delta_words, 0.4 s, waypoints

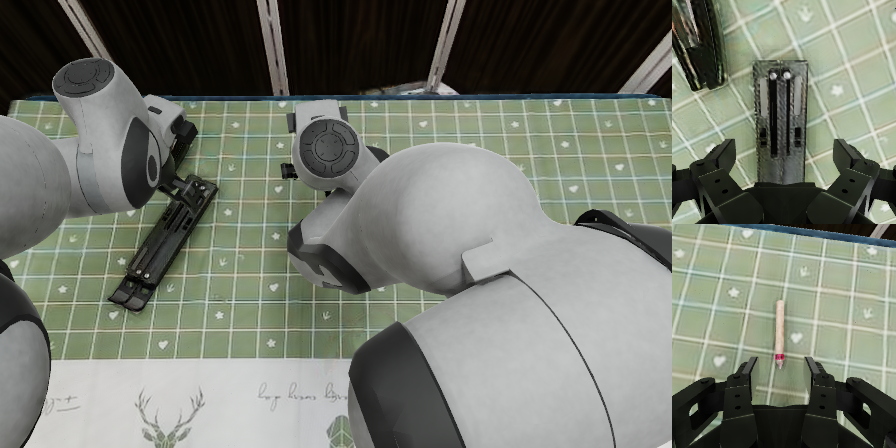R -34 789 428, -7 91 41, 99 1 15, 40. L -293 787 372, 0 100 0, 90 0 -43, 85. Camera 871, -1 93 38, 100 1 0

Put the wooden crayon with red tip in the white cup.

R left 2 down 9 away 5 cw 1 close 1 L right 0
